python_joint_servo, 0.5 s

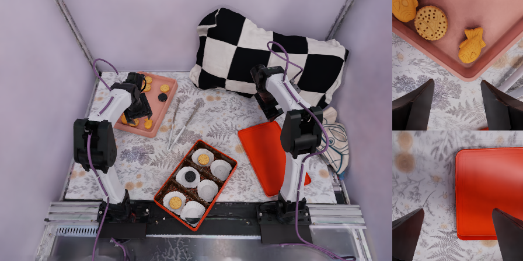R joints 11 120 106 -73 30 82, 413 -281 122, 14 -48 -87, -95 -30 1, 89. L joints -7 105 83 -49 -8 -29, 383 272 108, 33 12 -94, 39 -92 2, 58. Camera -180 6 971, 50 2 -86, 1 -100 -2
right.servo_j([0.184, 2.090, 1.845, -1.276, 0.518, 1.433])
right.gripper.move(0.089)
left.servo_j([-0.114, 1.839, 1.440, -0.863, -0.134, -0.499])
left.gripper.move(0.058)

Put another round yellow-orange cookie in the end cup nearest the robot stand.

left.servo_j([0.013, 2.081, 1.803, -1.017, -0.180, -0.622])
